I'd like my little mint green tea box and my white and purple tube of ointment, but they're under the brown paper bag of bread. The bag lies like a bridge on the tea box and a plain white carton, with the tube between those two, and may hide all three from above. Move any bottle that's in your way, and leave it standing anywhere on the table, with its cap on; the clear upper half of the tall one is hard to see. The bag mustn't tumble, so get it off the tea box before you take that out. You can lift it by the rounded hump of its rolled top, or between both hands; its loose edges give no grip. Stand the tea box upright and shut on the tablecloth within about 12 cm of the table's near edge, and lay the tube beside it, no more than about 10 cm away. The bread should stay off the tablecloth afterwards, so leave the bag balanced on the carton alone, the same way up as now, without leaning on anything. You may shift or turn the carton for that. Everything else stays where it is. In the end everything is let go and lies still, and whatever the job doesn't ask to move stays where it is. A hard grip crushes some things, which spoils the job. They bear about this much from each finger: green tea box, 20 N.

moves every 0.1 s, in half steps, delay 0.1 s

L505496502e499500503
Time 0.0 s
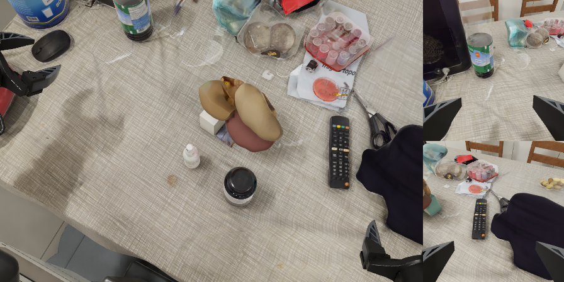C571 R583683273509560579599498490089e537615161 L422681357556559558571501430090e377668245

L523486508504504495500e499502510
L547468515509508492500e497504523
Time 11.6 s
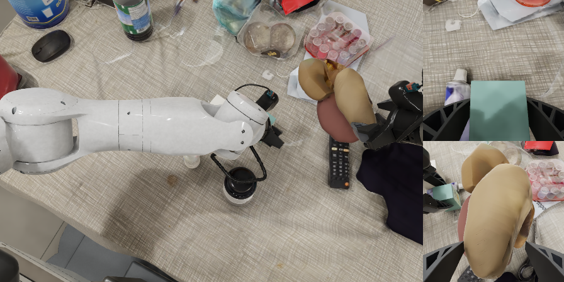C571 R578691327466582546581500558066e562606235 L532728338529589535577500437058e436651306

L500498500500500500491
L502500499500500500491
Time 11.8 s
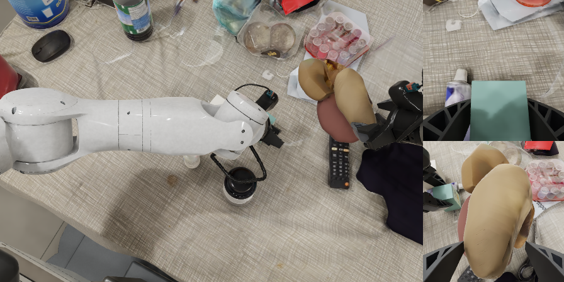C571 R578691327466582546581500558066e562606235 L532728338529589535577500437052e436651306

L500500500500500500491
L500500500500500500491
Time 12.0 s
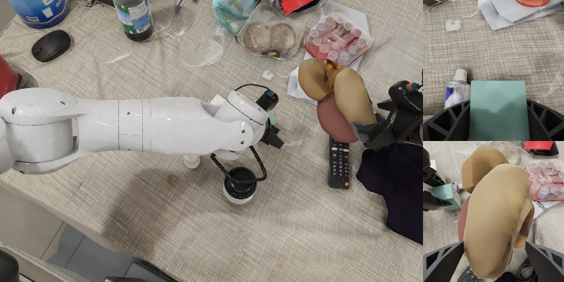C571 R578691327466582546581500558066e562606235 L532728338529589535577500437046e436651306

L500500500500500500491
L500500500500500500495
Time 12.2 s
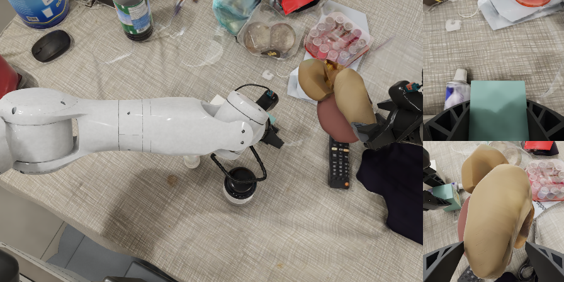C571 R578691327466582546581500558066e562606235 L532728338529589535577500437045e436651306

L500500500500500500495
L500484500500500500495
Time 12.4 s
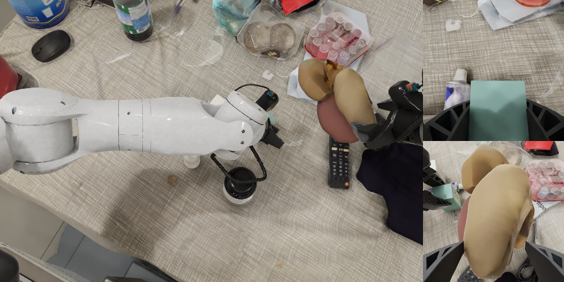C571 R578691327466582546581500558066e562606235 L532728338529589535577500437045e436651306

L500468500500500500506
L504442502
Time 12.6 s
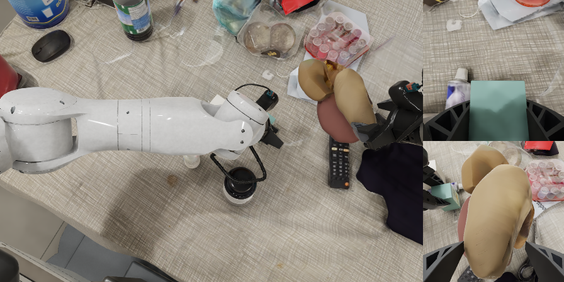C571 R578691327466582546581500558066e562606235 L531728337528589535577500437045e436651306

L502426503
L505450504
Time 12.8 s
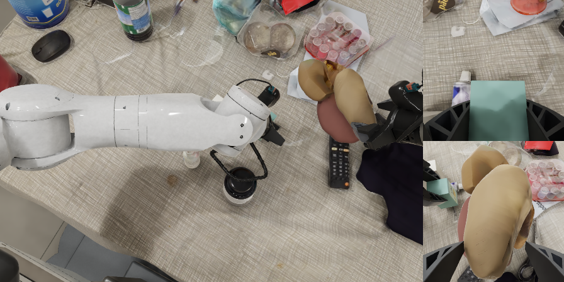C571 R578691327466582546581500558066e562606235 L531723337528589535577501437045e435651308

L504482502
L498500501
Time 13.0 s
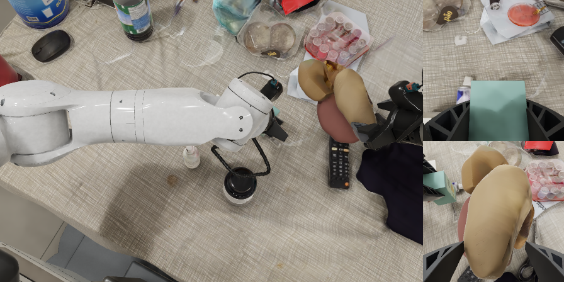C571 R578691327466582546581500558066e562606235 L532716338529589535577500437045e434650309

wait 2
L482474489500512500500
L467448478500522500500
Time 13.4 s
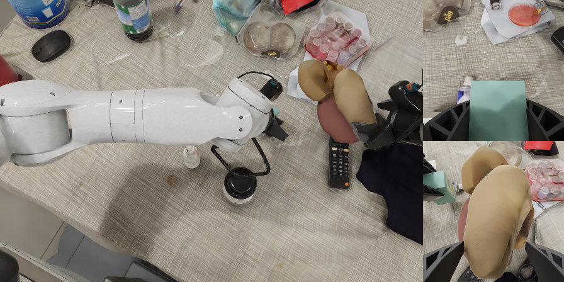C571 R578691327466582546581500558066e562606235 L531715337529589535576500435045e433650310

L447424468500534500500
L434412457500542500500
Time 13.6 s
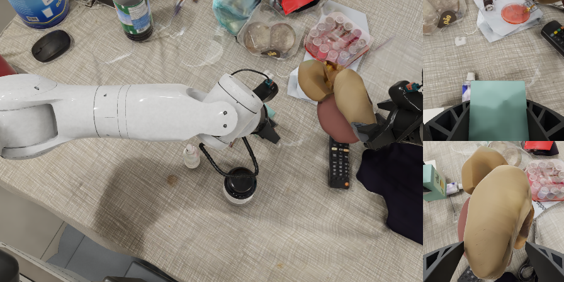C571 R578691327466582546581500558066e562606235 L527709334532589531569500427045e427650313

L426420446501546497500e401464561
L419436433501548497500e401450561
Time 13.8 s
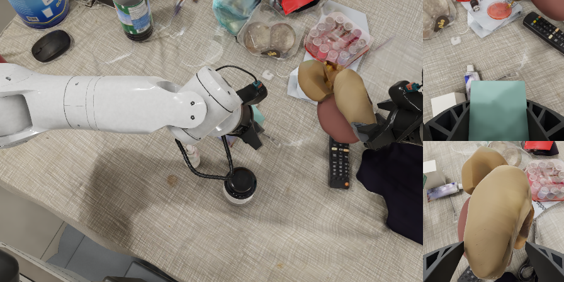C571 R578691327466582546581500558066e562606235 L522702329536590526559500420045e420650316

L414466425504548500500
L417486414504546500500
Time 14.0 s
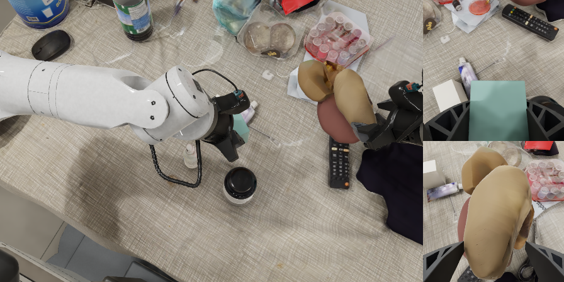C571 R578691327466582546581500558066e562606235 L512695320542589518540499408045e408645323

L418512399501546502500e422472516
L421524397498546501500e430468514
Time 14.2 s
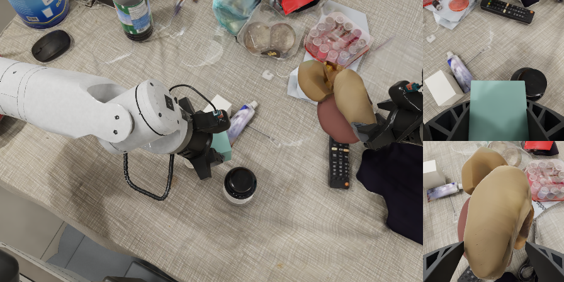C571 R578691327466582546581500558066e562606235 L504694309544589511524500403045e400643325

L427542408503546501500
L436558407503546501500
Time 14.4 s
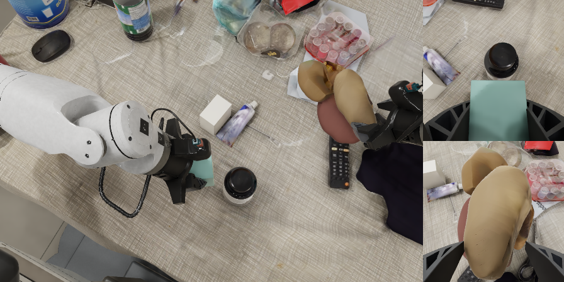C571 R578691327466582546581500558066e562606235 L497697299546589503506500400045e393641326

L444582405498546504500e481482506
L454594414498546504500e507472517
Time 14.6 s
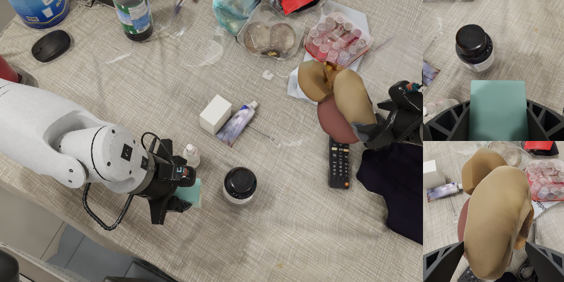C571 R578691327466582546581500558066e562606235 L491704289546589495489500401045e389640325

L465592437504540502500
L470586443503534501500
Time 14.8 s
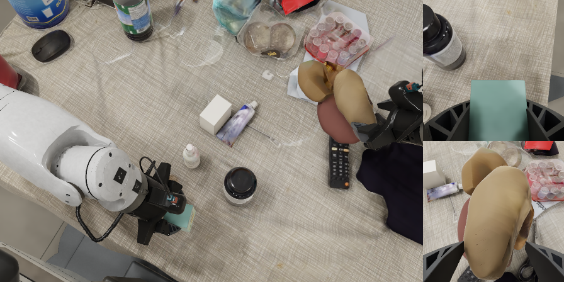C571 R578691327466582546581500558066e562606235 L487713280544589487473500404045e390638327

L483568461500522500500e533492509
L489554485501510502500e532492507
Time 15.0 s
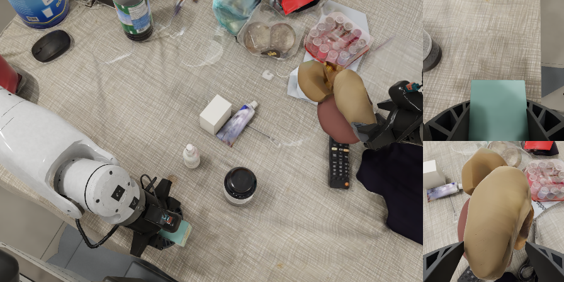C571 R578691327466582546581500558066e562606235 L485719276543589484464500407045e392638327

L498534501
L500524500
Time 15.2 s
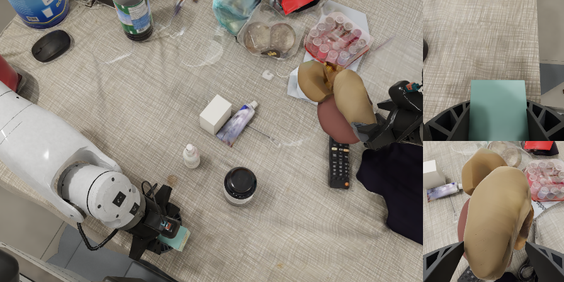C571 R578691327466582546581500558066e562606235 L483726274542589482461500408045e395637328

L502512499500500500536
L499506498500500500536
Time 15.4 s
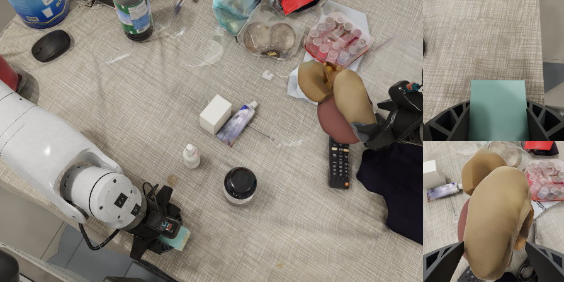C571 R578691327466582546581500558066e562606235 L484727274542589482460500408045e396638328

L500502500500502500523
L500502500500502500505
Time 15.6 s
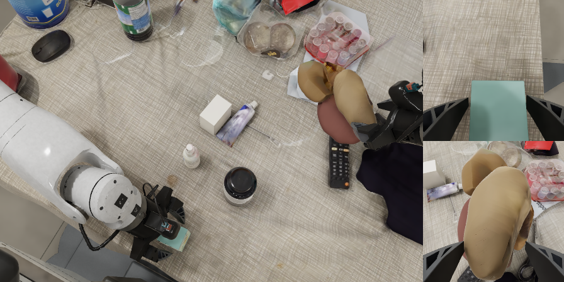C571 R578691327466582546581500558066e562606235 L483728273542589482460500408077e396638328

hold
hold
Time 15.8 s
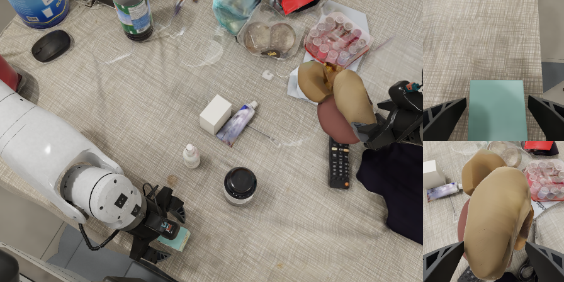C571 R578691327466582546581500558066e562606235 L483728273542589482460500408079e396638328

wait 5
L500466500
L500434500
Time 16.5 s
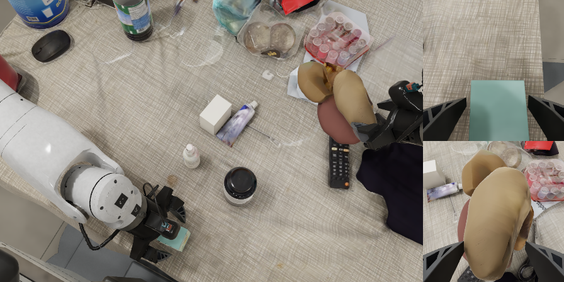C571 R578691327466582546581500558066e562606235 L484728274542589482460500408079e396638328

L508400509499494498500
L508388518500490500500
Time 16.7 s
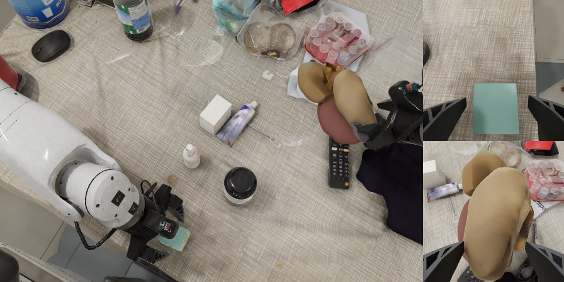C571 R578691327466582546581500558066e562606235 L483720274541589482460499408079e395635329

L519416549500474500500e494458517
L527452577500458500500e499464514
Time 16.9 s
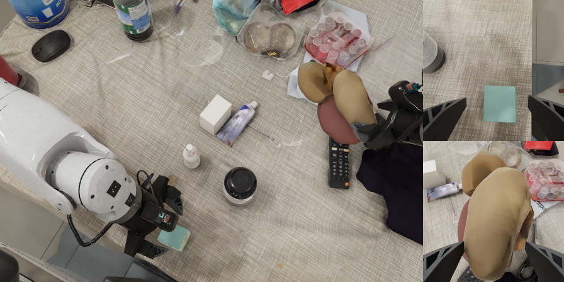C571 R578691327466582546581500558066e562606235 L483711275541590483463499407079e393633330

L525472594502454503500
L527476588500454504500
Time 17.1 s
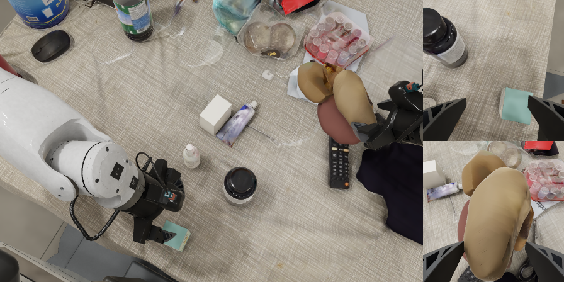C571 R578691327466582546581500558066e562606235 L487705284543590491482498402079e393629331

L526478586500454504500
L526480582499454503500e517480509
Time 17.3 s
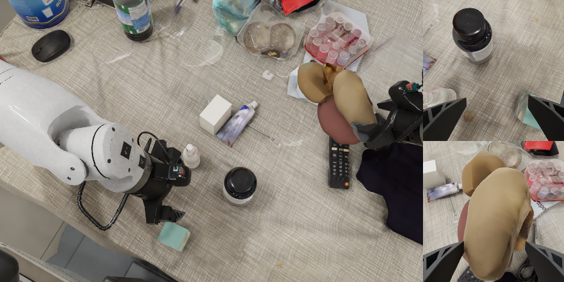C571 R578691327466582546581500558066e562606235 L489703294542591498499499400079e393628331

L526492582499454503500e521482509
L526498586500456504500
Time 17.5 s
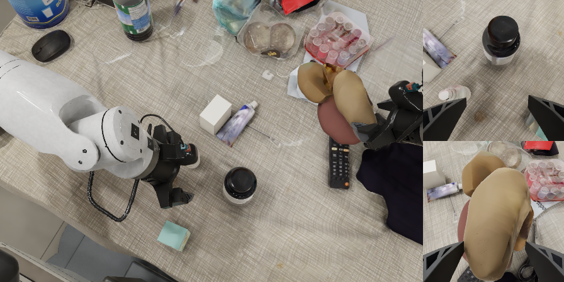C571 R578691327466582546581500558066e562606235 L491702300541591503512497401079e394627332

L526512582498454505500
L526520582500454504500
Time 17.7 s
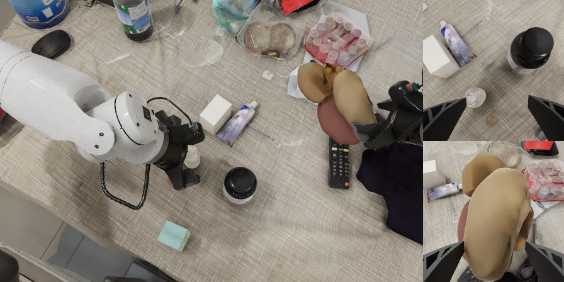C571 R578691327466582546581500558066e562606235 L494702311537592511533498406079e397627332

L523530577498454504495
L523532577498454504495
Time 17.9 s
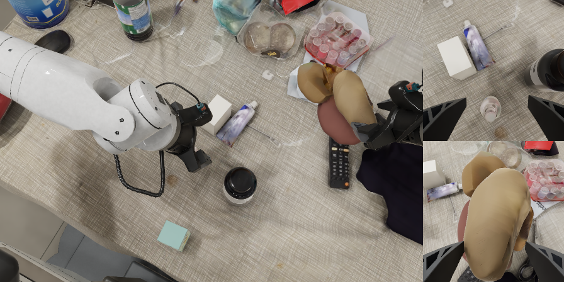C571 R578691327466582546581500558066e562606235 L497705320534593517549499413078e401628332

L522534575498456505495
L523532570498456504500
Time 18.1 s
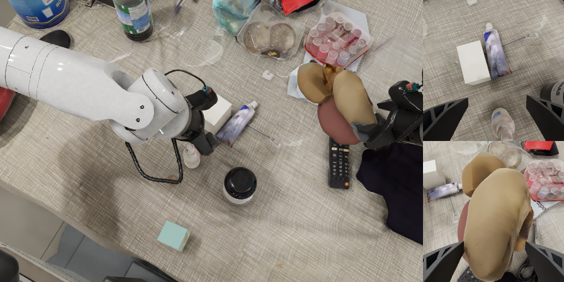C571 R578691327466582546581500558066e562606235 L499708329529593522563499422074e404630331

L519526554498466504500
L514520541498474504500
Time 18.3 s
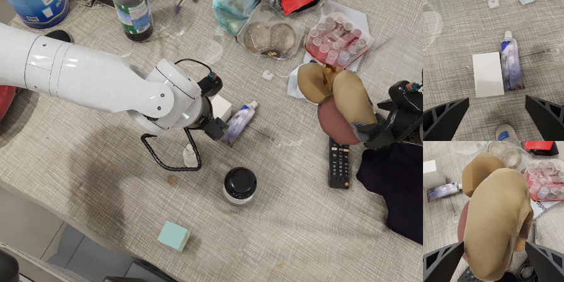C571 R578691327466582546581500558066e562606235 L501711336524593526574500432073e409632330

L508512518498486501500
L502504503
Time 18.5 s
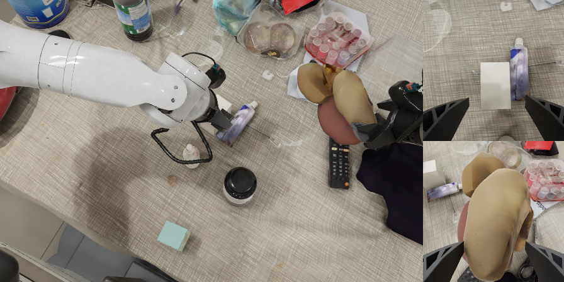C571 R578691327466582546581500558066e562606235 L502712340521594527579500438073e412633330

hold
hold
